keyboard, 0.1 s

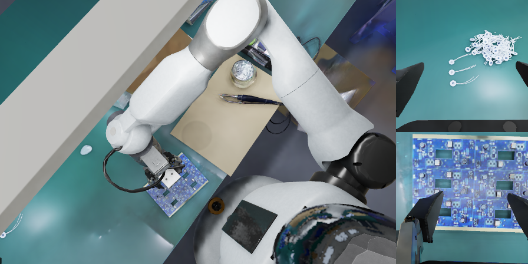R -81 984 84, 26 93 -28, -74 0 -68, 71. L -532 806 -122, -43 58 69, 85 2 52, 98. Camera 1032, 0 97 23, 100 0 0

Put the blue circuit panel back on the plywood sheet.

R> d2 f7 s3 x1
